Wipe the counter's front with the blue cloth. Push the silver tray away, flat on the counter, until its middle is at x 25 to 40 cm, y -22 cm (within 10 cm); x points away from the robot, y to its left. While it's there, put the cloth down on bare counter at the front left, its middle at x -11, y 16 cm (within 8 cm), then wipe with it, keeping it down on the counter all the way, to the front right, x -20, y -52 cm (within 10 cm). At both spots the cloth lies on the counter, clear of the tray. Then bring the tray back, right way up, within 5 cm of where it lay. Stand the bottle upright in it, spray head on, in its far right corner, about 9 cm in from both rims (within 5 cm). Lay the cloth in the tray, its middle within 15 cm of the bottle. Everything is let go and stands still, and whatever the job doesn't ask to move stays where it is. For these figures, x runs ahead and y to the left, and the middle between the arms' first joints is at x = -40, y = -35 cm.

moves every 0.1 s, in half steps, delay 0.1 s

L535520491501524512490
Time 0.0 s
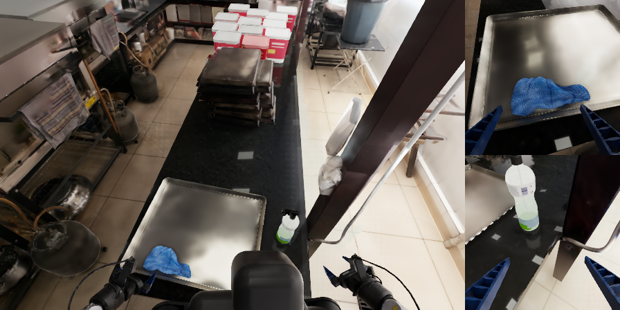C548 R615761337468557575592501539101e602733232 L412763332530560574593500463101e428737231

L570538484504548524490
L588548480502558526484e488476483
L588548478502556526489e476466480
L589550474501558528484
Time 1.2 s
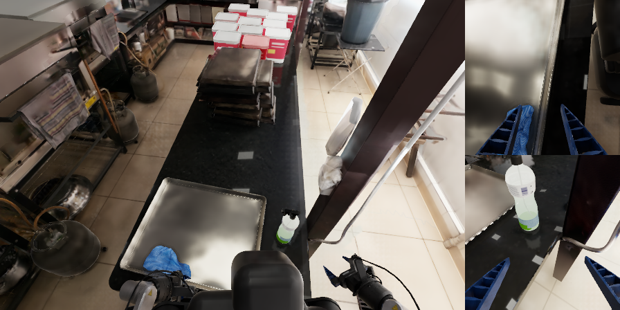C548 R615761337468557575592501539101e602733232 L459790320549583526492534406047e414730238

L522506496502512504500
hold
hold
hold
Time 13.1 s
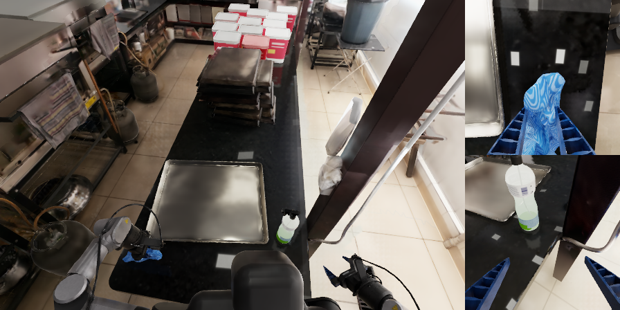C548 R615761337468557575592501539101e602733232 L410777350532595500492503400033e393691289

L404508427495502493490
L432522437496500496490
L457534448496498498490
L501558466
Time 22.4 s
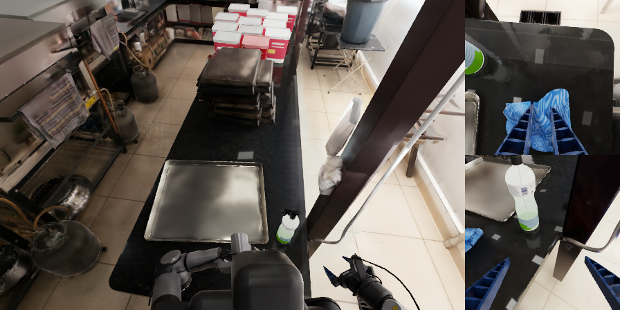C548 R615761337468557575592501539101e602733232 L546778336552586505498507400021e450734322

L410500580508510517490e442430537
L410500580508510517490e444422535
L406500582510512519490
L410500578508512519490
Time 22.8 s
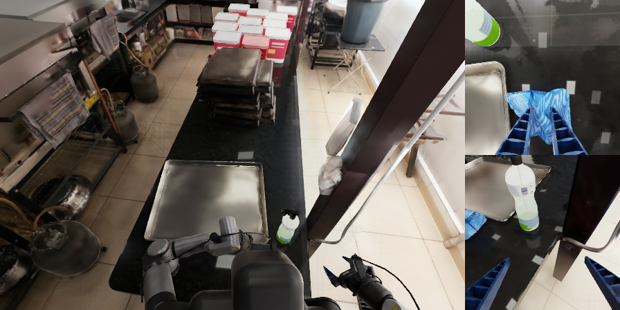C548 R615761337468557575592501539101e602733232 L527778352541591506487512402021e440722328

L410500576508512519490
L410498578508510517490e471440513
L408498578508510517490e473436513
L406500582510512519490
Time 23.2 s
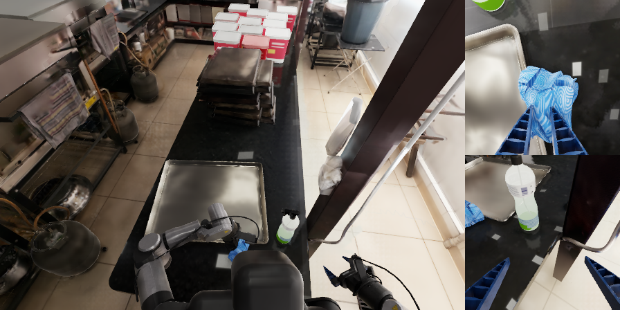C548 R615761337468557575592501539101e602733232 L512778365531595507478515404021e434713330

L410500578508510519490
L408500576508510519490
L408498578508510519490e497462508
L408500578508510519490e501462510
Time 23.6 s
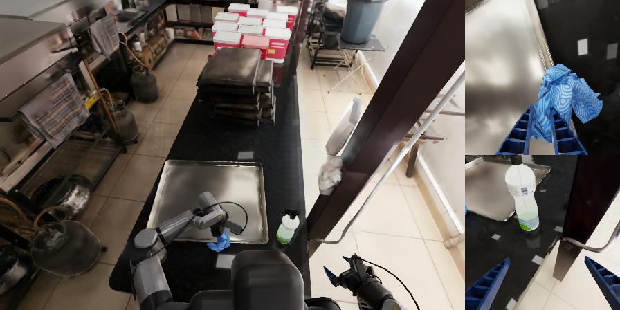C548 R615761337468557575592501539101e602733232 L491778383518598512465517408021e432705332

L408498580510512519490
L408500578508512517490
L419508569509508515490
L432516558507508515490
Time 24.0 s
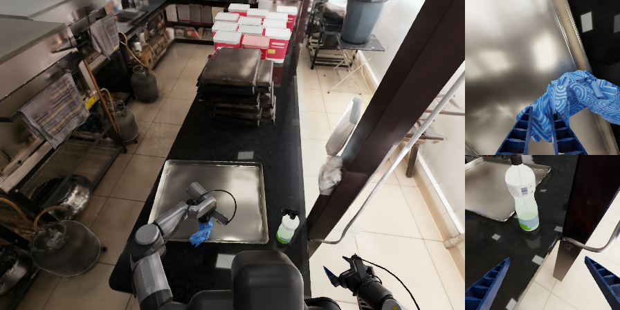C548 R615761337468557575592501539101e602733232 L475778396508598516455518412021e433701333

L471544529503506510490
L499564508503502506490
L526588482
L531600473
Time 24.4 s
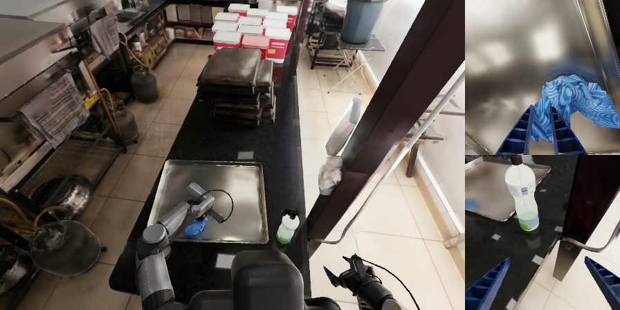C548 R615761337468557575592501539101e602733232 L468785405502598521451519415021e437703334

L533584471
L527564474
L512540479496500500540
L503514492498500500540
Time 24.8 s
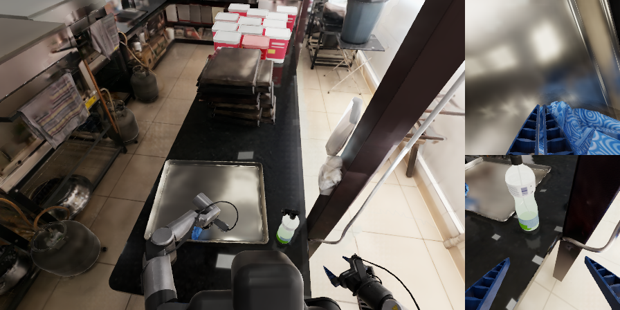C548 R615761337468557575592501539101e602733232 L474801400501598520451518415008e442711334

L498502500500500500540
L498504498500500500540
L500502498500500500540
L500502498500500500527
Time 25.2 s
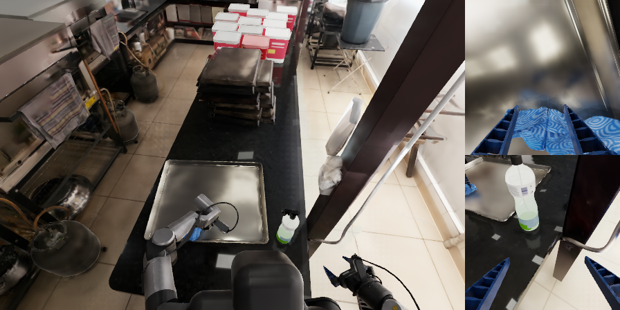C548 R615761337468557575592501539101e602733232 L475802400501598520451518415066e443712334

L498502500500500500511
hold
hold
hold
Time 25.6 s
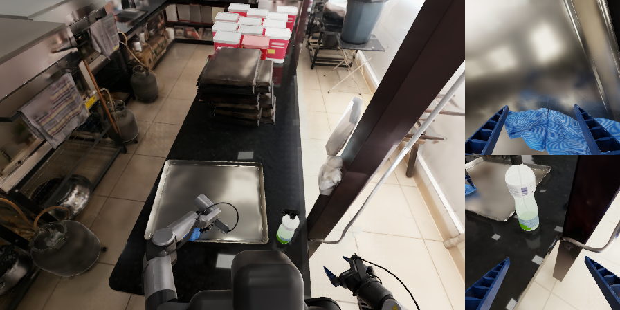C548 R615761337468557575592501539101e601734232 L475802400501598520451518415085e442711334

hold
R478508522510500505500 L500460496
R455518546519500508500 L499418494
R440524557525498512500 L506396497500500496500
R440522559525498512500 L511402493
R442522559523498512500e462532522 L529450465502488476487
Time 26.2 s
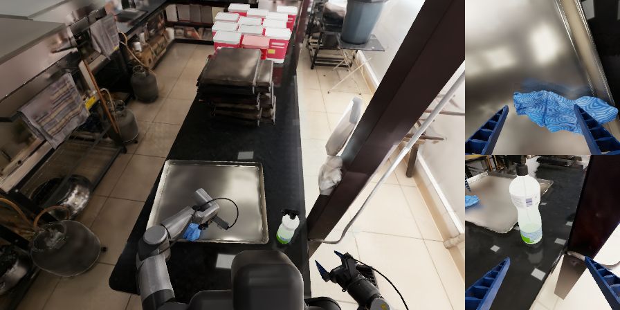C548 R607764346465545582592500539101e594740236 L474788398501598519451517414085e435706333

R440520559525498512500e468526521 L552494439502478456487
R441522555523498512500 L554532413499474448477
R441524555523498514500 L559538409499472444484
R440520559525498512500 L559542405497470443476
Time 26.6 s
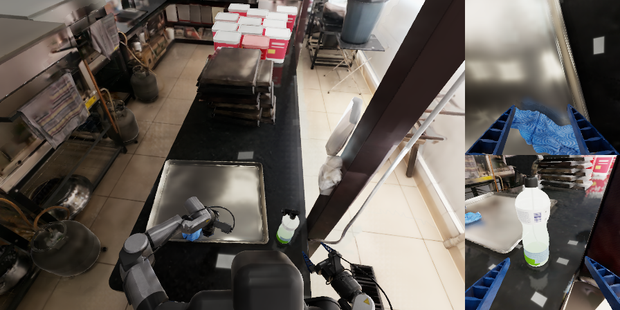C548 R597768357461528588591499541101e587747241 L485786386528593523474531409063e422708325

R440520559525500512500e477522534 L557540407497470443484
R462510537513500509500e497508516 L534524441499484468491
R483512508 L506512474499496492500e490522475
L504496502e500508496
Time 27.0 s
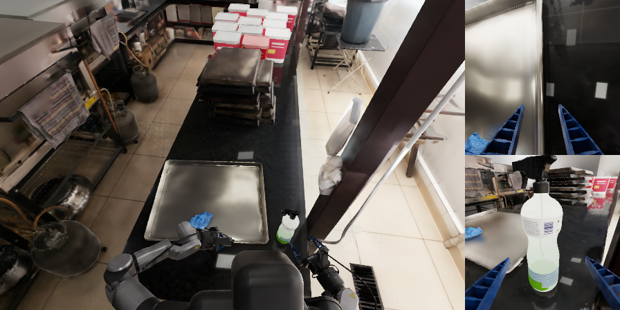C548 R588771366460514590591500541101e582751246 L493793372550582529498534406044e411717312

L504498498
L504498498
L504498500
hold
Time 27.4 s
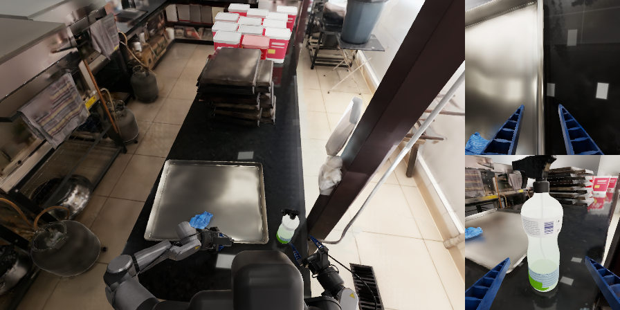C548 R588772366460514590591500541101e582751246 L493793372550582529498534406044e411717311

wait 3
R487504531 L505518509
R472508560 L509536515
R461506575 L511546515
R461506575e532506545 L511546515
R463506571e538502544 L509540513
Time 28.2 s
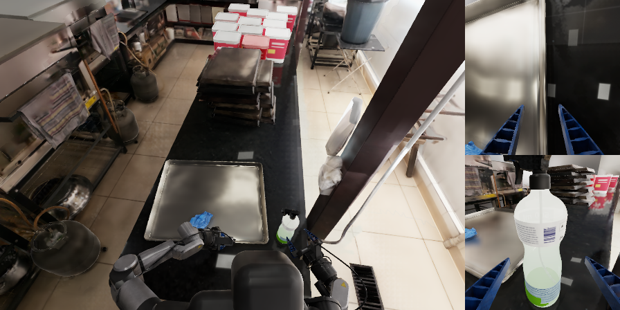C548 R583774377460514591592500540101e583753254 L496799375550581529498535406044e415721313

R462510563 L507534511
R469508551 L505526509
R478502540 L506520505
R488502519500498502460e515498515 L502510502498500500460
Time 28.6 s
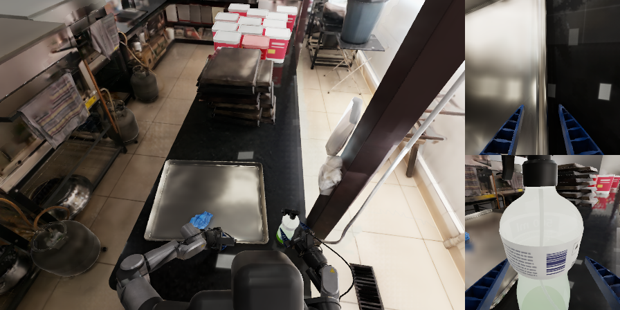C548 R577775388460514590591500541101e587754262 L497805377550581529498535406044e418724314

R495500506500498502460e516496503 L500504500498502500460
R498502500500500500460 L500502500500500500470
R500502500500500500460 L500500502502500500489
R498504498500500500460 L498500502500500500489
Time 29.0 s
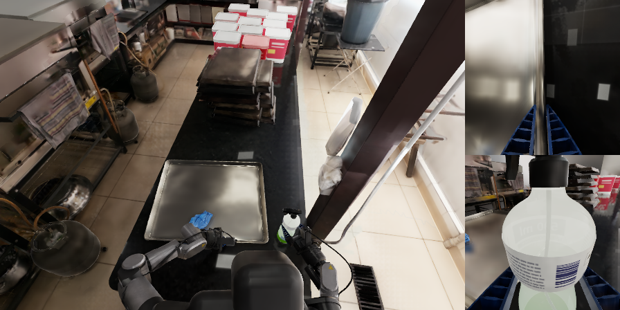C548 R577775390459514590591500542067e589754264 L497806377550582528498534406012e419725314

R498504498500500500460 L498500502500500500489
R500502498500500502460
R500492498 L495494491
R500482498 L492486483
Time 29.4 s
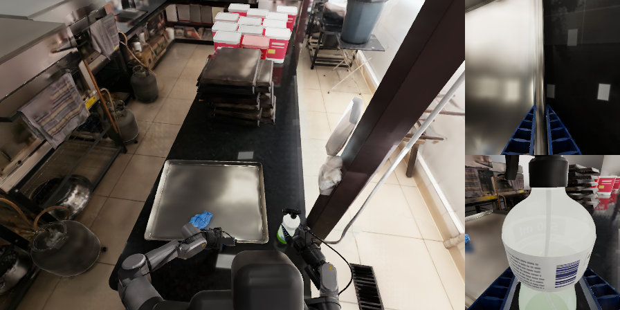C548 R576775390459514590591500542067e589754264 L497806377551582528498534406012e419725314

R500464500 L479488448500506500490
R498448502e539484488 L472492419500510498490
R498444502e543482488 L465500398498510498490e442496430
R498446500 L464500396498510500490e447494427
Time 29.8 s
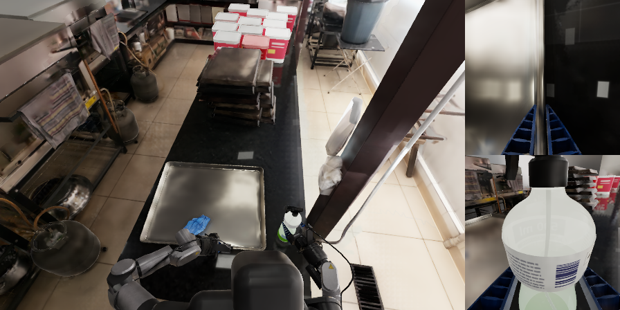C548 R577770390459514590591502541067e592752262 L493804369551582528495535406012e412722309

R498466500 L464500394498510500490
R498484500 L462498396498510498490
R498496500 L462500394498510498490
R498494502 L462502394498510500490
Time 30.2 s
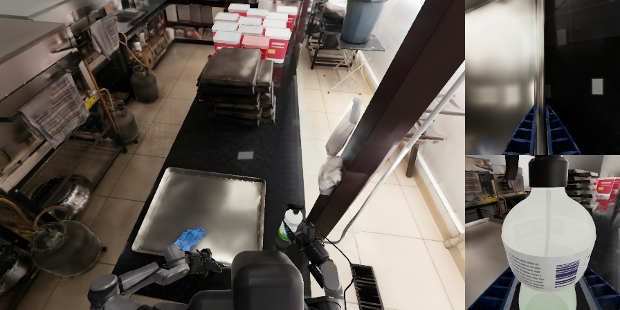C548 R577764390459514590591501541067e597750261 L485804349553581524488535407012e402719295

R498492502 L466502396498510500490
R500494502 L467500400496508498490
R500496502 L475500421496506498490
L480500438e488480457
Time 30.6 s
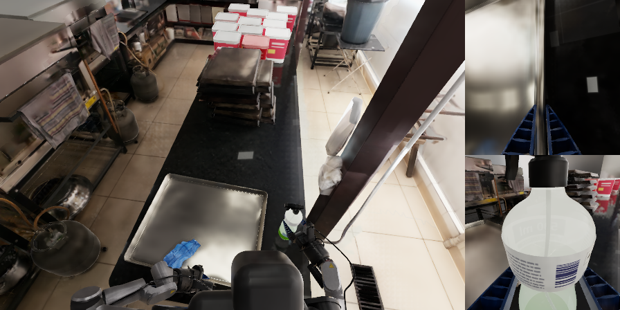C548 R576763390459514590591500542067e597750261 L476804328554581520481535408012e394709283

L493498467e495496469
L502500484
L504498496
L504498496
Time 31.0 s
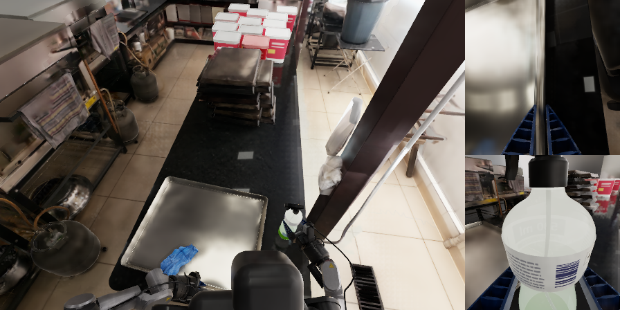C548 R576763390459514590591500542067e597750261 L474804322554582519481534408012e393707278

L504498496
L504498496
L504498496
L504498498
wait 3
R467500529 L502504500500500500529
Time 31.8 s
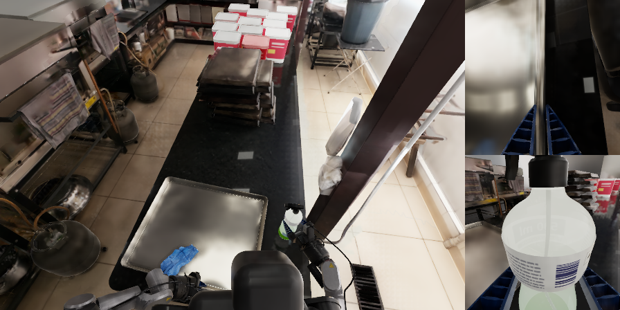C548 R576763390459514590591500542067e597750262 L474804322555581519481534408012e393707278

R432502558500496500490 L500506500500500500529
R407496572500490500490 L498510502502500502523
R411496574500492500490 L492514501500500502505
R411494574502494500490 L481478490
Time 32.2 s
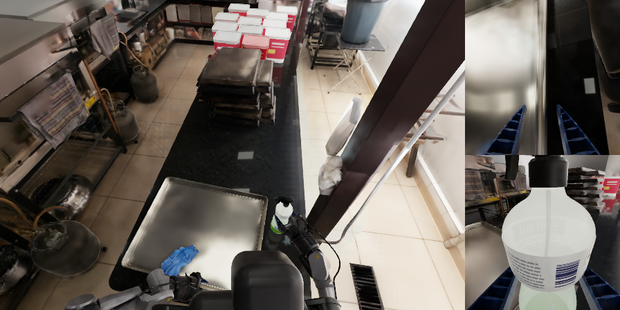C548 R565764401457515589590500544067e595752272 L475804322556581519481534408039e393707278

R411496574502494500490 L467442485
R411496574502492502490 L452442499495484508507
R411496574502492502490 L442460515487470513507
R411498572500494500490 L432480536482460518516
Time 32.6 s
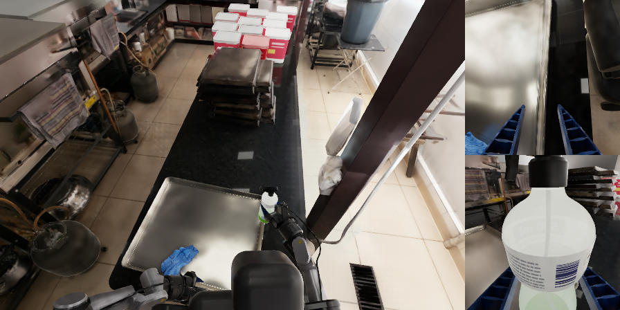C548 R550764414454514587588500547067e588753286 L471796320554582520486532406042e391697277

R413498570500494500490 L425490551478450522512
R430510556502494502490e479476568 L424492559478446522518
R448526541e487478555 L426492563478446522512
R470548523 L426492563478446522518e506532527
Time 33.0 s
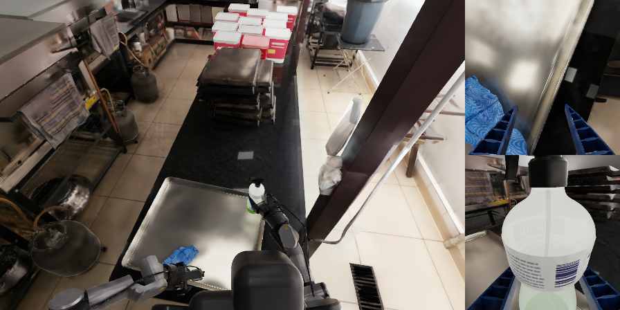C548 R534766428450513586586500550067e580750302 L455793329533593519521513403064e391694280

R477550514 L428488565478446520513e509538533
R487536507 L428488563478446520518
R496522504 L428488563478446520512
R498508502500500502535 L428490561478444520518
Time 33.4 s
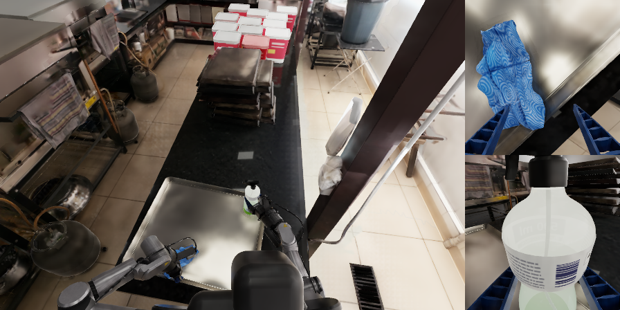C548 R530774431450514585586499551067e575748307 L441791340512599511556502417086e393700287

R498502500498500502535e512496505 L428490559476444520513
R498502500498500500530e516496503 L456492538487468513507
R496502498500498498510 L486496519498490504500
R494502497 L494502501
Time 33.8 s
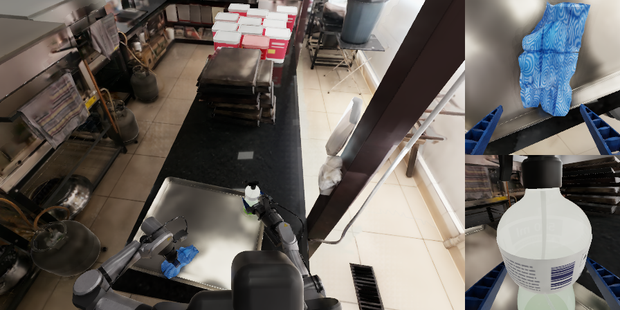C548 R531774432450514586586500550100e576748308 L431790348501600500577499436100e397705297

R496504498 L492502501
L494500501
L494500501
L494500501
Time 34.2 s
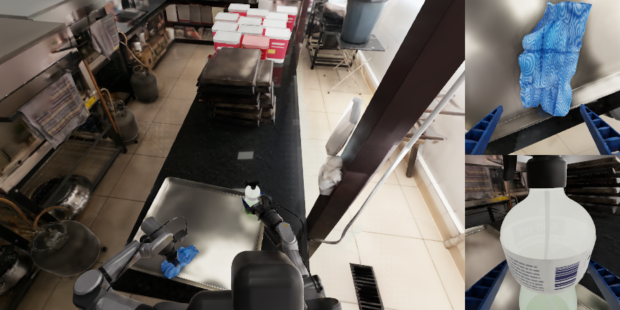C548 R530774431450514585586500551100e576748307 L430790349501600500577499437100e397705297

L496500500
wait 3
R519502470
R536500439
R550508422
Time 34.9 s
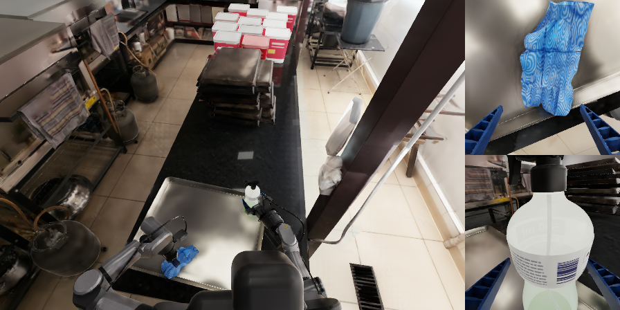C548 R532774428449513585586501551100e579749304 L430790349500600500578500437100e397705297

R548506418
R555502409
R562500399
R564500394
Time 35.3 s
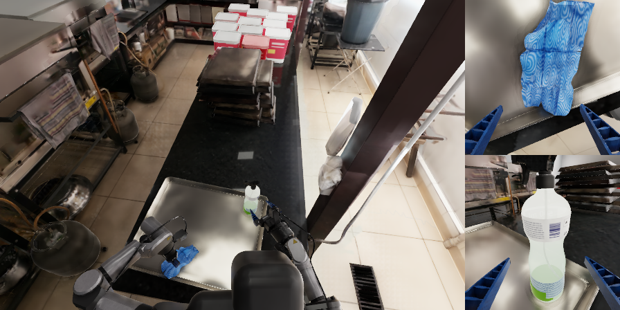C548 R542773411449513585586501551100e591752287 L430790349500600500578500437100e397705297

R568496392
R570494392
R572494392
R572496392
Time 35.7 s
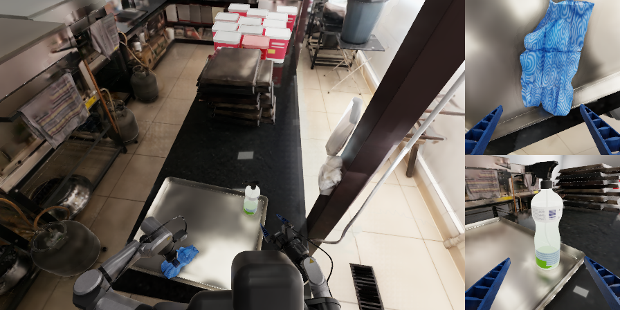C548 R554772390449513585586501552100e598750265 L430790349500600500578500437100e397705297

R572496392
R570494394
R572492394
R546496436
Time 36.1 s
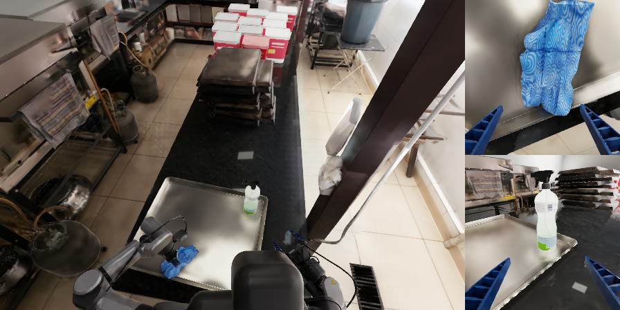C548 R566770368448513585585501552100e597745246 L430790349500600500578500437100e397705297

R520502478
hold
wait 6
L524496518511506491493
L549492535522510480493
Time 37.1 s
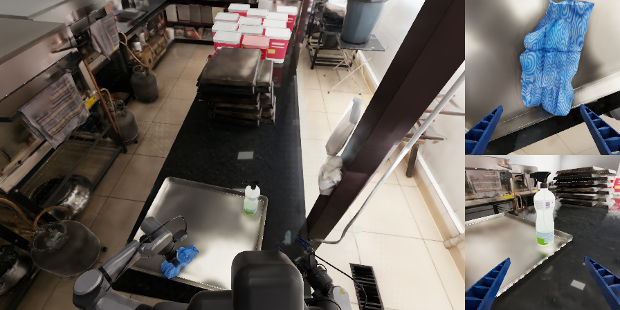C548 R570770363450514585586501551100e596742240 L431790349502600501577500436099e397705296

L561488540528510477487
L559488538526510476491
L534492521515506485495e495494489
L510498505504502496500
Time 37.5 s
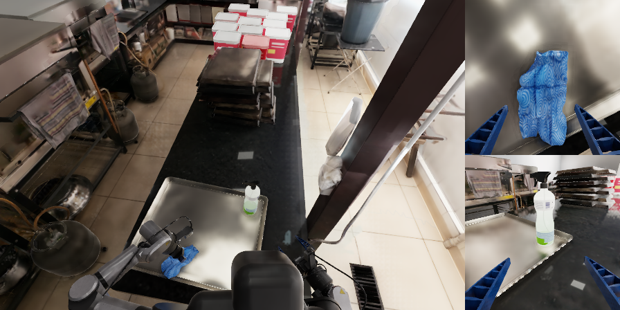C548 R570770363450514585586501551100e596742240 L442788357517597518572500431086e396705293

hold
L504498502
hold
hold
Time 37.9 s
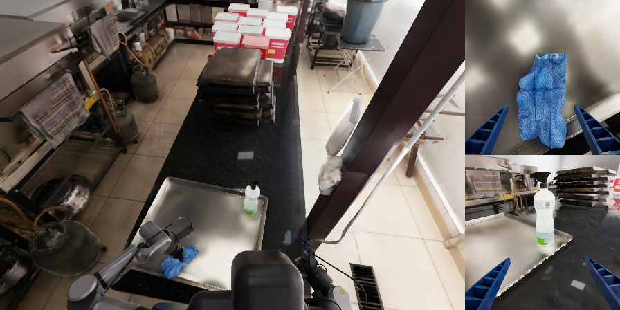C548 R570770363450514585586501551100e596742240 L442787357518597519572500431086e396705293

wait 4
L505532507
L511564513500498500500
L515580513
L515578515
L511560513
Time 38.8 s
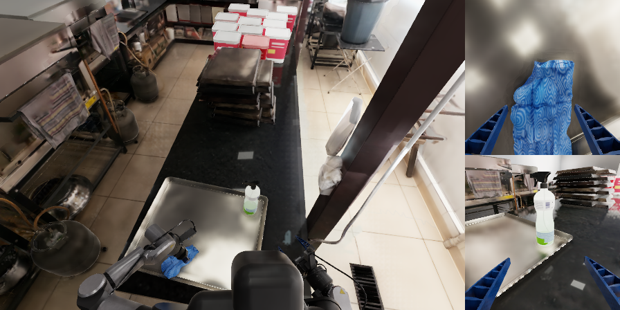C548 R570770363450514585586501551100e596742240 L445799360517597519572500431086e399712295

L507542509500498500500
L501520506500498500460
L500508502500498500460
L498500502500500500460
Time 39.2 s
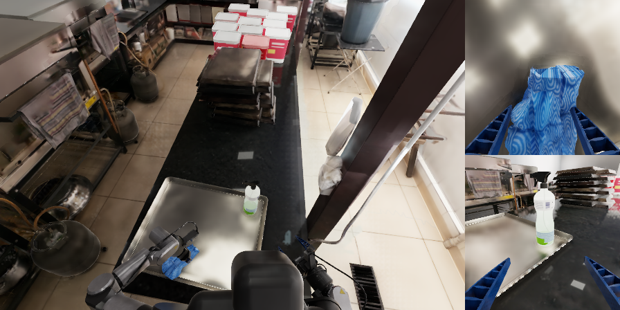C548 R570770363450514585586501551100e596742240 L446807361518597519573500432065e402718297

L498500500500500500460
L496502500500500500460
L496502500500500500465
L494502499500498500468
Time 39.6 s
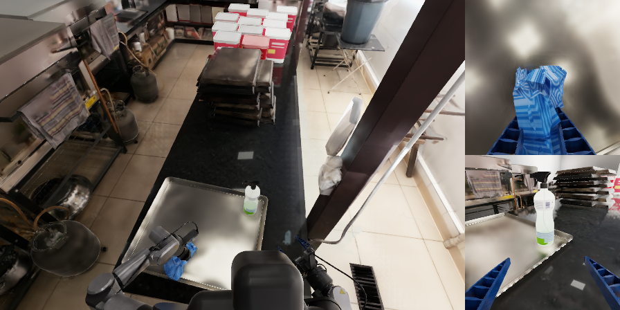C548 R570770363450514585586501551100e596742240 L447806361518596519573500431033e402718297

L494502499500498500468
L496502498500500500468
L496502498
hold
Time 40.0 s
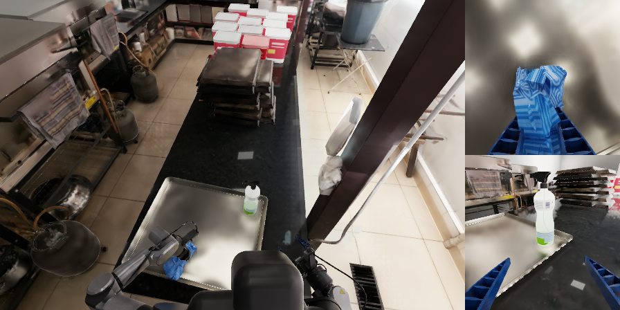C548 R570770363450514585586501551100e596742240 L446806361518596520573500432033e402718296

hold
hold
L504470500
L508436505
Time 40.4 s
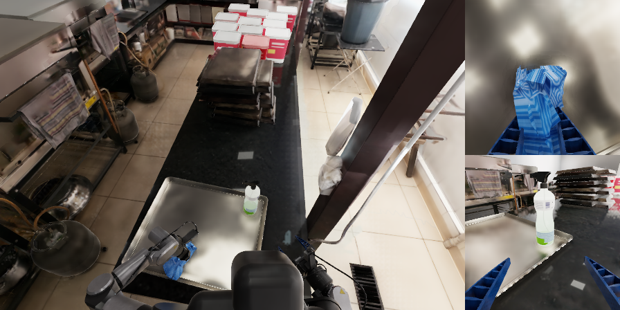C548 R570770363450514585586501551100e596742240 L446806361518597519573500432033e402717297

L520398518e493470513
L528380527e496464522
L524422522
L513468513
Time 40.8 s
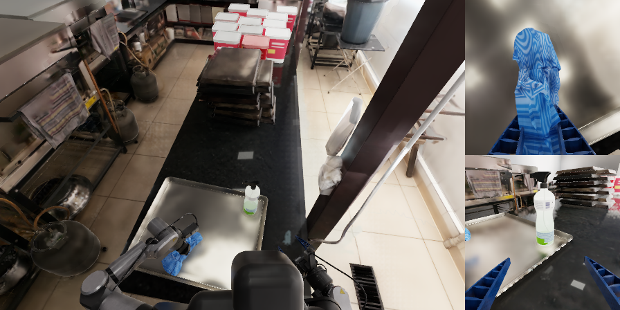C548 R570770363450514585586501551100e596742240 L448789363517597518573500432032e400712298

L508494501
L508494503
L508494503
L508496503
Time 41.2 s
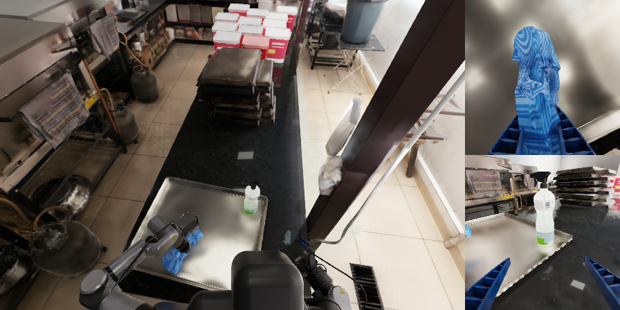C548 R570770363450514585586501551100e596742240 L448787363517597519573500432032e400711299

L506496503
L504496502
L504498502
hold
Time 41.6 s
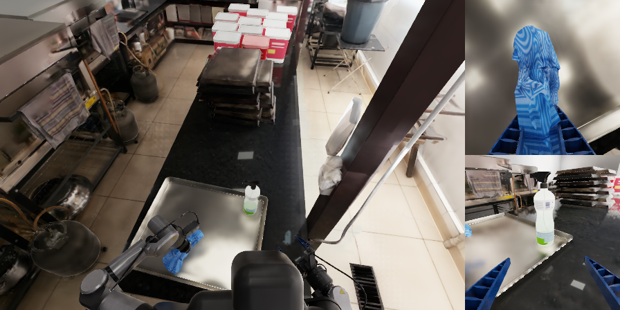C548 R570770363450514585586501551100e596742240 L449787363518597519573500432032e400711299

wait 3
L542498522508516503490
L584498544518534504490
L610496553520542502490
L606498552520542502490
